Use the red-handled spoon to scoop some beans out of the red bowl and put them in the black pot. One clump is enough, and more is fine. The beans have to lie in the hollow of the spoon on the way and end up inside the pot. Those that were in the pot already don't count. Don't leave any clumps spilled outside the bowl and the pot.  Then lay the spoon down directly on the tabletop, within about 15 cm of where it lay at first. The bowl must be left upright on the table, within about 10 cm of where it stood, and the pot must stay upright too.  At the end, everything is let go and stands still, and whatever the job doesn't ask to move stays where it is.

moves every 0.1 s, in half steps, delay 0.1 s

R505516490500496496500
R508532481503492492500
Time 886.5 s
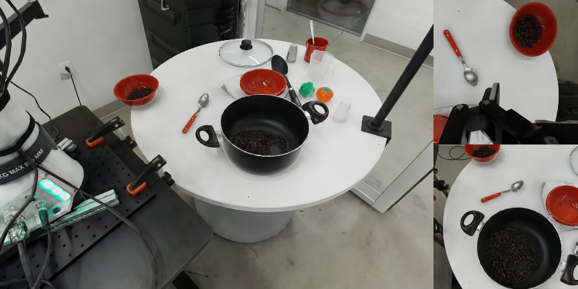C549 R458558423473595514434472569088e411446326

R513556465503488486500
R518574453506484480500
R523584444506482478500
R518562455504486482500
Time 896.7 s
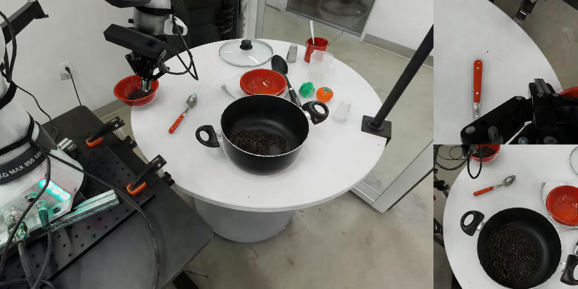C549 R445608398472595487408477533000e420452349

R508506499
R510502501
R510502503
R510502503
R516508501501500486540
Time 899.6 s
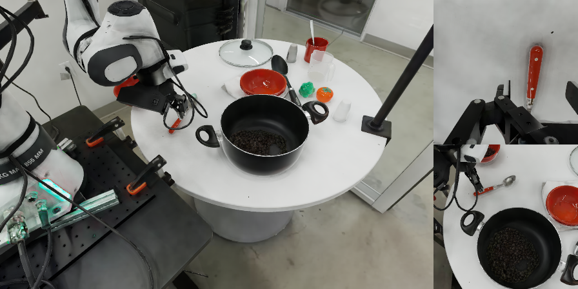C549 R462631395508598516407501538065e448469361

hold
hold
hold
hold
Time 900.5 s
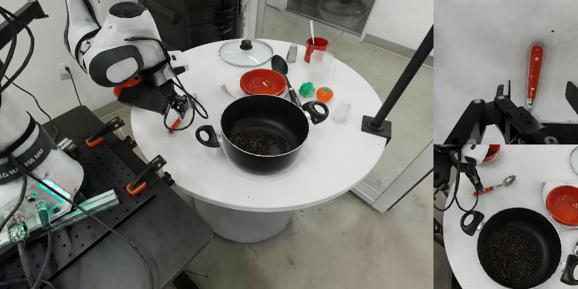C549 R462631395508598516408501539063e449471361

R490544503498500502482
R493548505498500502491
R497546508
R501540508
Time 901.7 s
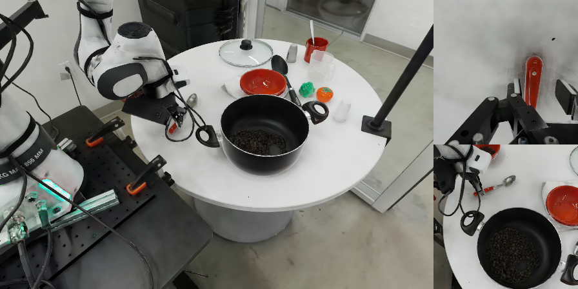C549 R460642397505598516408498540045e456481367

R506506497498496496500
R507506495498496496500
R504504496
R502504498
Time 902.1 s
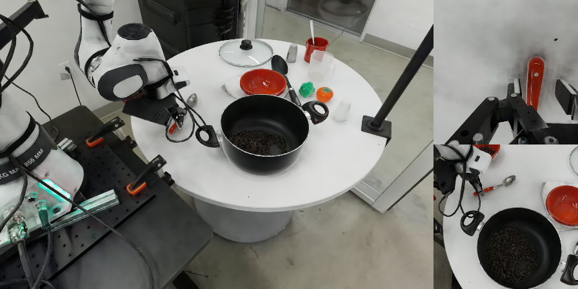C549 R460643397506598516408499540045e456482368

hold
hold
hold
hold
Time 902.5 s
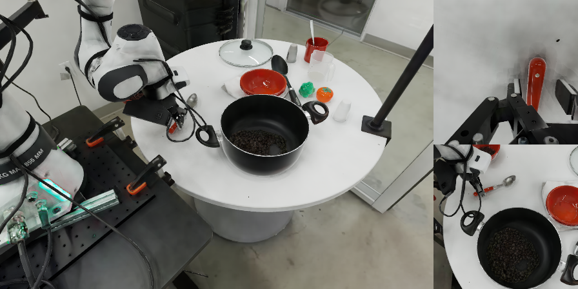C549 R461643397507598516408500538045e455482368

hold
hold
R500500498500500500460
R500502498500500500460
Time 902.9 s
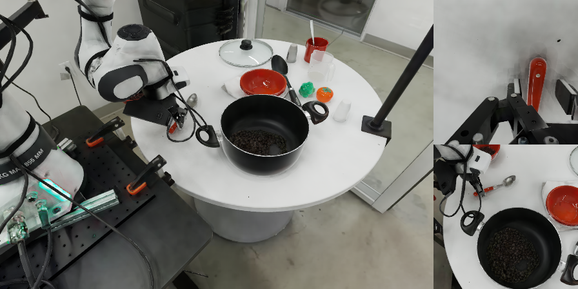C549 R461643397507598516408500538043e455482368

R500502498500500500460
R500502498500500500467
R502502500500502500476
R502500500500502500484
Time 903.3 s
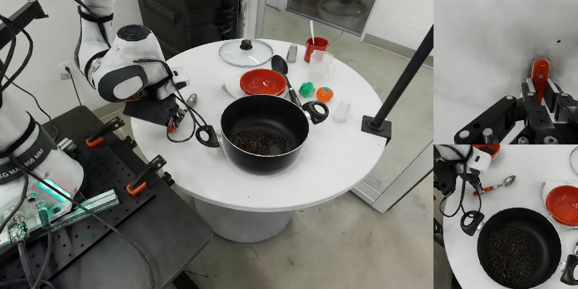C549 R461644397507598516408501538016e455482369

R502500500500502500484
R500480500498502502484
R498460502496500502490
R487420507485500507490
R475382512477500512490
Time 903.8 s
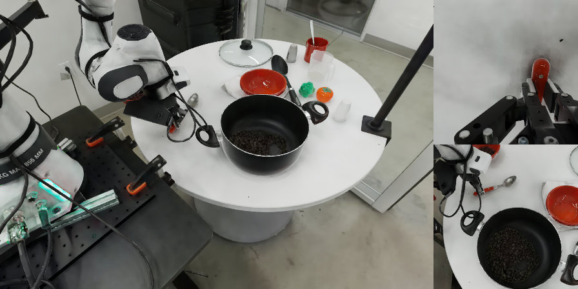C549 R462643396507599514408501539015e450478368

R451350512466498515490
R453366514475498512490
R429360508470498515490e316378425
R410366492462500521490
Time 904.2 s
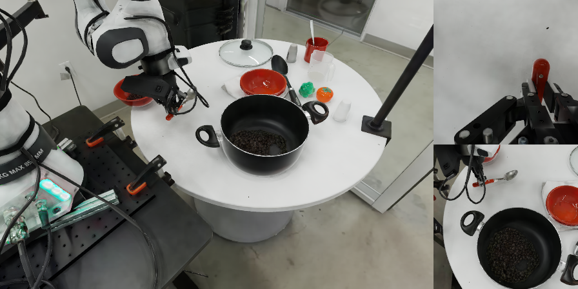C549 R459627400503600500407502537015e431464365

R402368477454502524490
R402372477450504524490
R409378484448504521490
R421392491448504519490
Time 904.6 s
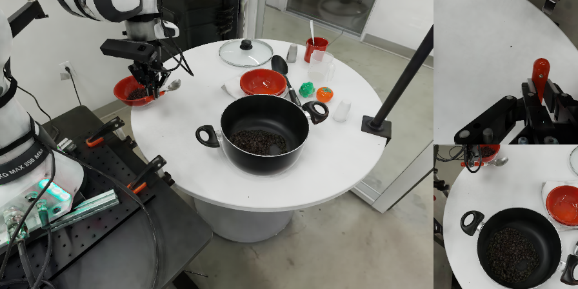C549 R445611399491597476406499535015e416454356

R432402498446502517490
R435414508444500517490
R436424516442498515490
R435436530440498515490
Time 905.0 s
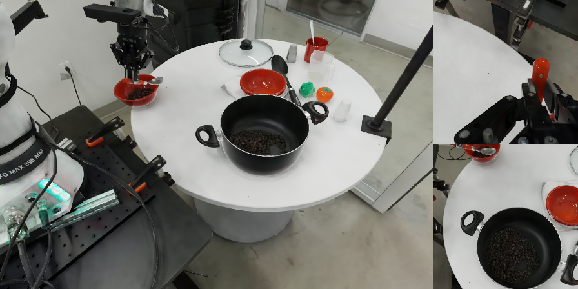C549 R436599400481588457406497534015e414453354

R430448540439500512490
R431460548439500512490
R435468552437500512490
R443474555437500512490
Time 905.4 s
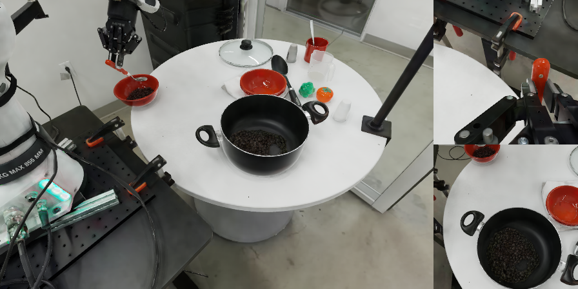C549 R423590405474570433406497533015e411462368

R451478556437500512490
R465486555437500512490
R475492554436500514490
R492506545447502511490
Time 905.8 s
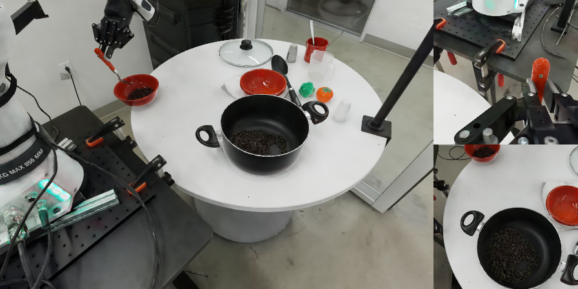C549 R416588412471546416405497531015e410477384

R503518536459504506490
R508520527470504503490
R506510519476504502490
R503500516480502500490
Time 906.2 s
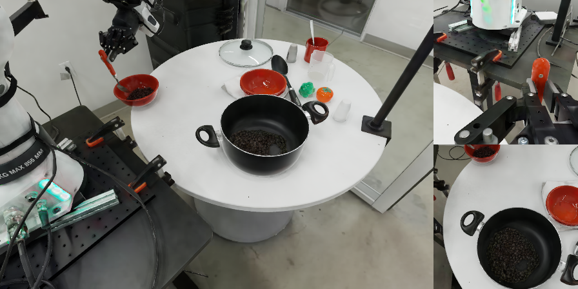C549 R416594415469532410405498532015e412492394

R501494516482502500490
R501494514484502499490
R501496512484502499490
R501494510484504499490
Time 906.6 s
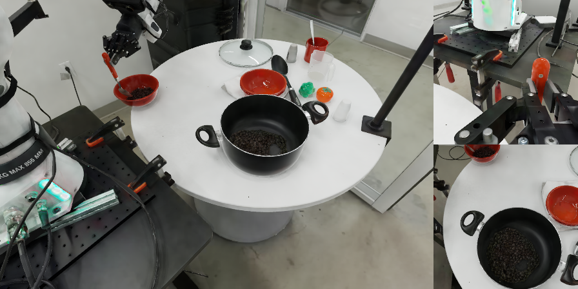C549 R417597417469527409405498531015e413499397

R501490508486504499490
R499486506488504497490
R500480504490504497490
R498476504490504497490
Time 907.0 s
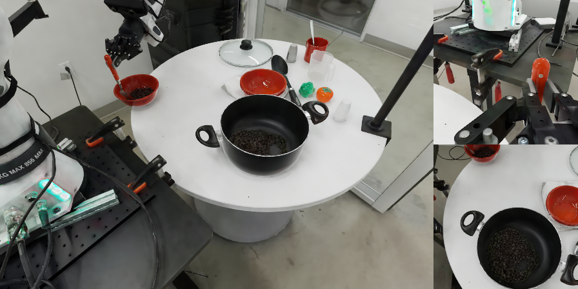C549 R417598417469525408405497531015e414503398

R498476504490504497490
R498476504490504497490
R498482502492502495490
R500490502496502496490
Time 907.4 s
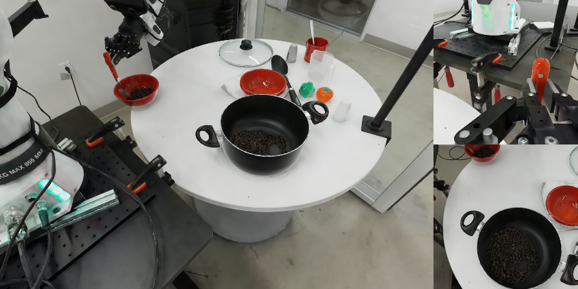C549 R417596418468523408405499532015e414503398

hold
hold
hold
hold
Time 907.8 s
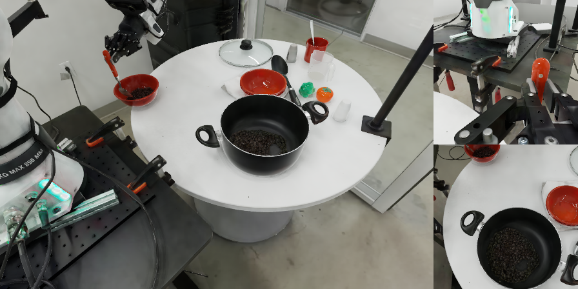C549 R417595418468522408406500533015e415504398

hold
R500514498496498502490
R502526500494498503490
R502540502492498503490
R504550504492500503490
R505548507494500501490
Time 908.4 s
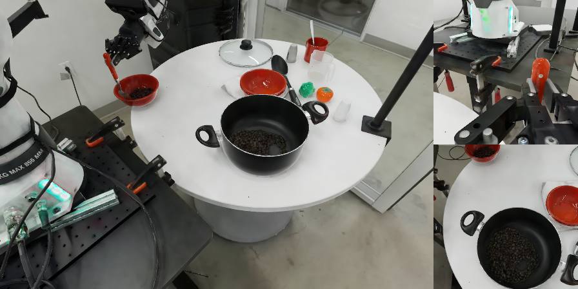C549 R416598417468519407405500533015e415507399

R505542509
R503528510500500500490
R503518512504500498490
R498512504516500495490
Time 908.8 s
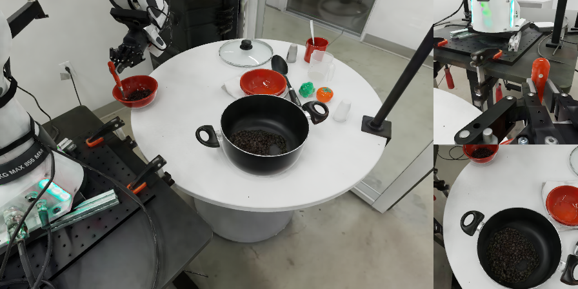C549 R417605418468517407405501532015e416513400

R495512493525500492490
R492516483535500489490
R488520473543500486490
R487526467548500484490
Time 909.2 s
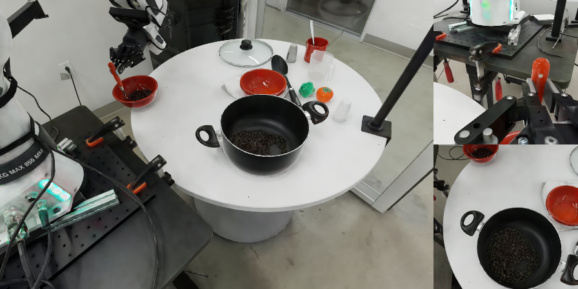C549 R416605418468526409406500533015e415507399

R490530461550498484490
R490536457550498484490
R492538457550498484490
R496544461550498484490
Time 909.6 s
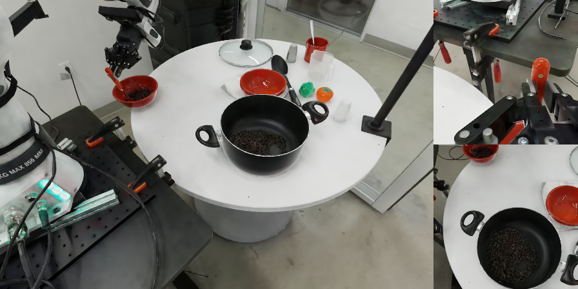C549 R415608415471545416406501533015e411492394

R497544464549498486490
R499542470547498486490
R501538472545498488490
R504534480543498490490
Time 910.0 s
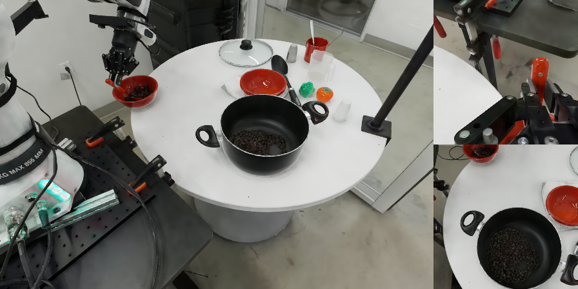C549 R414616415475564427406502534015e408483389

R504530478539496490490
R500500500500500500490
R500500500500500500490
R500492500
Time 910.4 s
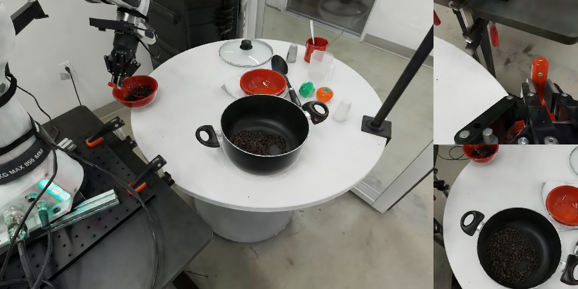C549 R415616415474566429407502536015e408481388

R502498502
hold
R502498496
R502498498
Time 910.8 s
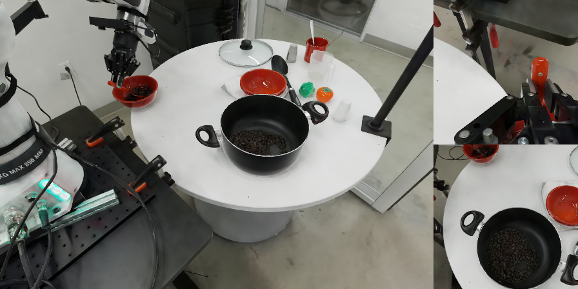C549 R415616416474565429407502536015e409481388

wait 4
R508498497503500506490
R512500495505500511490
R519502494508500517490
R523502490512500521490
R517502490510500519490
R513504489510500517490
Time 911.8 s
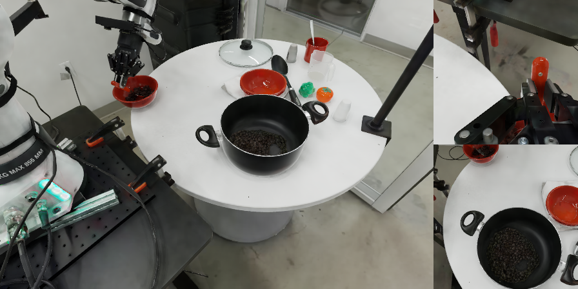C549 R419616416469565431407493536015e412481388

R509506487510498517490
R505508486512498517490
R507508487512498517490
R507510487512500517490
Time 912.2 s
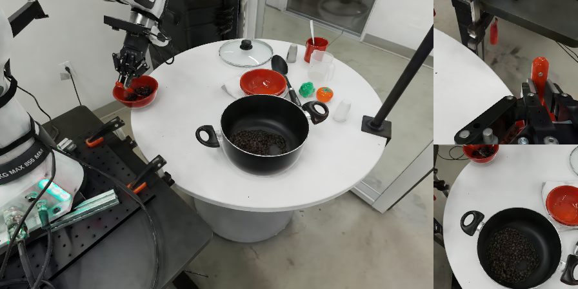C549 R421616415464565433408485536015e415481388

R509512489514500519490
R505510490513500513490
R499510492509500509490
R495510493508500503490
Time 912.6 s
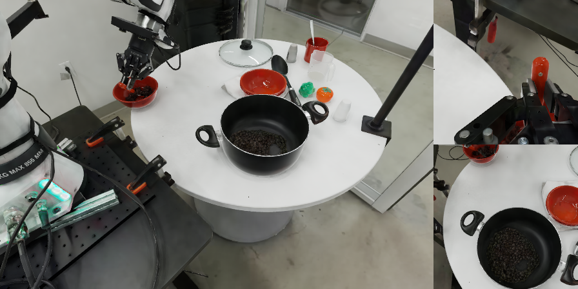C549 R423617414458564436409477536015e418481387

R490510495506498501490
R490510495506498501490
R490510495506498501490
R494508495
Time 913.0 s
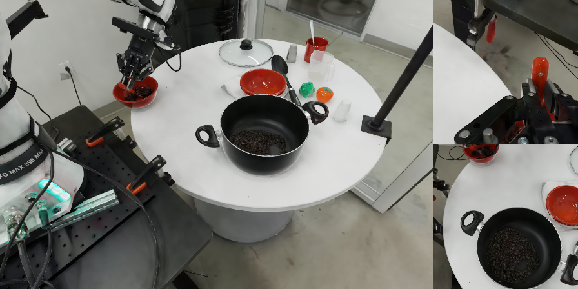C549 R423617414458564436409476535015e418481387

R496504496
hold
hold
hold
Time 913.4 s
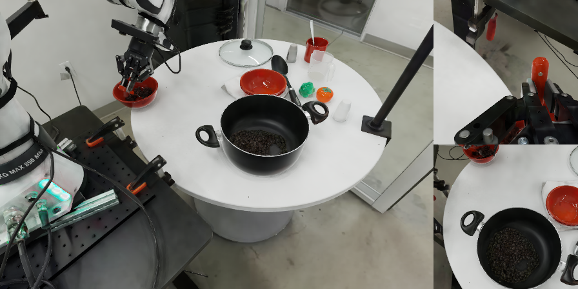C549 R422618413458565437409476534015e418481387

R500496500
R500496500
R500494500
R502496500
R502496500
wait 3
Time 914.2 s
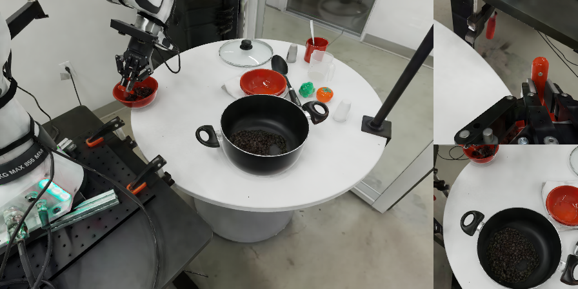C549 R422618414458566437409475534015e418480386

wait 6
R504504496504502502490
R509510495510502505490
R512518495518502504490
R514526497526504500490
R512526497531504495490
R508522497533502491490
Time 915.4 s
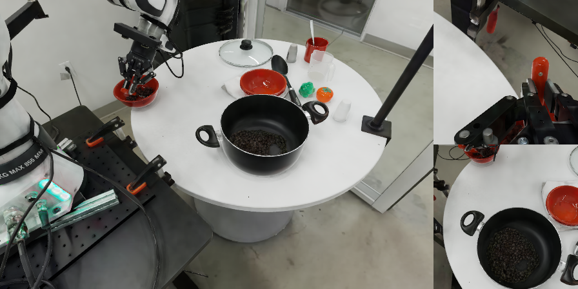C549 R424621413456570444410471533015e419478385

R509516495533500489490
R509510491531496489490
R509504487531494489490
R508502483529494487490
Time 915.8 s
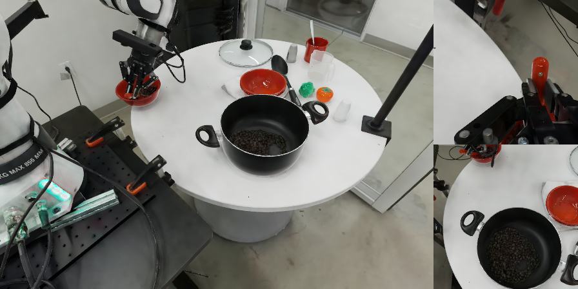C549 R427623411460580455409471528015e419473380

R508496477528494484490
R509492471526494482490
R507486463524494482490
R508482459522494482490
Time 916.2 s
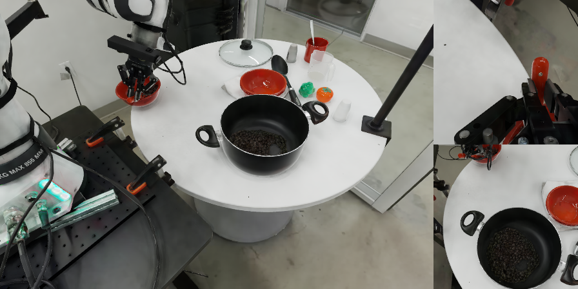C549 R429624407467587463406474523015e418467375

R507484468515494485490
R503478468516496483490
R501474470516496479490
R497466470516498477490
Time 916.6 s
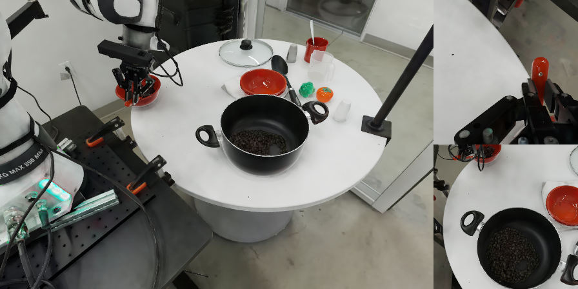C549 R429622402472591469405478521015e416462369

R491458469516498475490
R492464481512500481490
R495472491509500487490
R502482502507500491490
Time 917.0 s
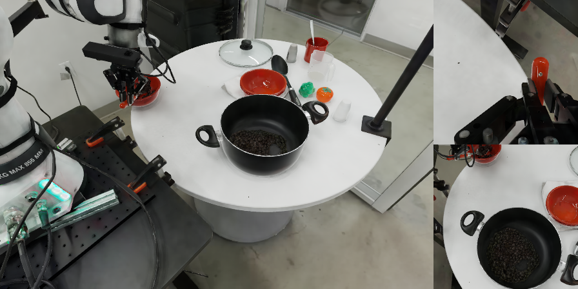C549 R426618397480595474403485519015e413457361

R509490507505500492490
R511496509503500492490
R511498511503500492490
R507498511503500494490
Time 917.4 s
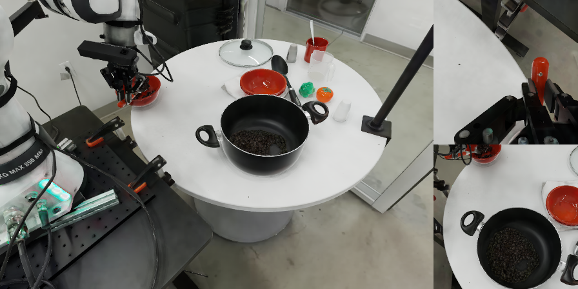C549 R427617397482595475403487519015e413455359

R503498506
R502498504
hold
hold
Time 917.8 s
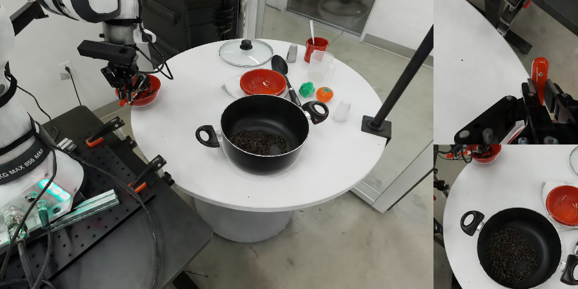C549 R428617398484596476403488519015e412455359

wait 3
R502500496
R507500495500502498490
R515498487501502494490
R524498482503504490490
R534494475505506488490
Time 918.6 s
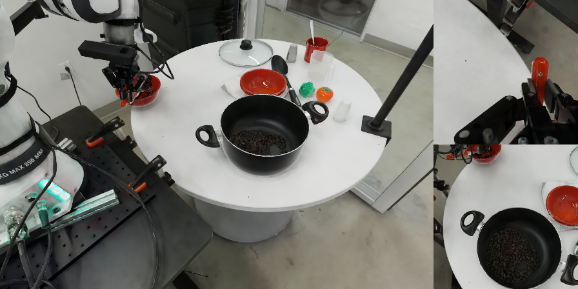C549 R430617397486596476403491520016e413455358

R541492470505506486490
R549484464505508488490
R556480463503508490490
R560470461503510492490
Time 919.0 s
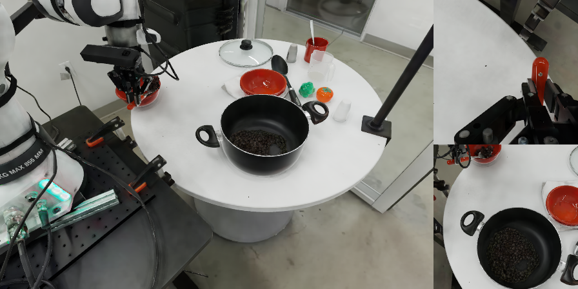C549 R437616392492597478403497523016e414453354

R566462462503510494490
R568454462503510494490
R566450460502512496490
R566448458502512498490
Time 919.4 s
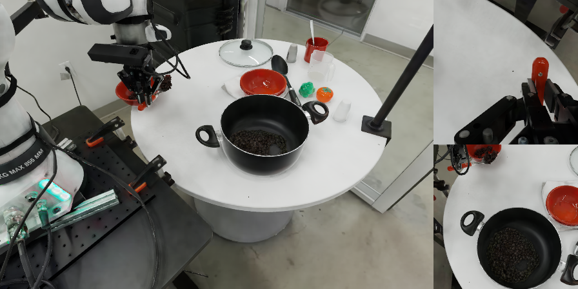C549 R448611386496598480404502527016e417450346

R568448454500512500490
R573450452500512502490
R575454451500512502490
R579462449498512504490
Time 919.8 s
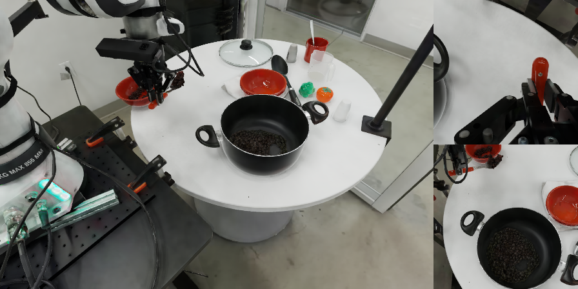C549 R458606381497598481405503532016e420448337

R583470447498512504490
R591476448496510504490
R599480449496508504490
R578482463494504501490
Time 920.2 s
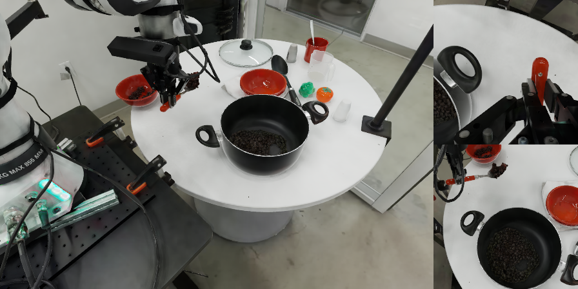C549 R469602373494598483408502540016e422448330

R582486461494504501490
R586488458492504503490
R574490463492502503490
R584492460492504503490
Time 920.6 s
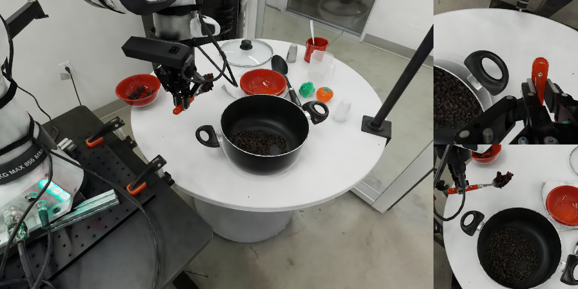C549 R478600368494599484410502543016e424448329

R588492458491506505490
R574494465491504505490
R584496461489504505490
R590496460489506505490
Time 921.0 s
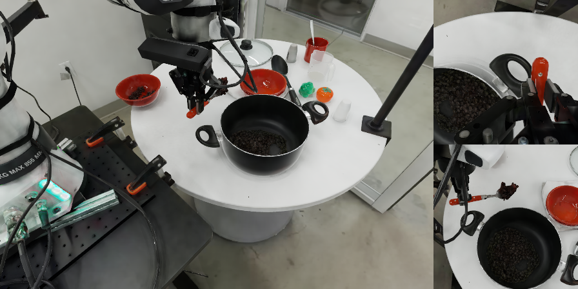C549 R486599364493598484411502546016e425448331

R575496467489504505490
R583498465489504507490
R588500464489504507490
R596504463487506511490
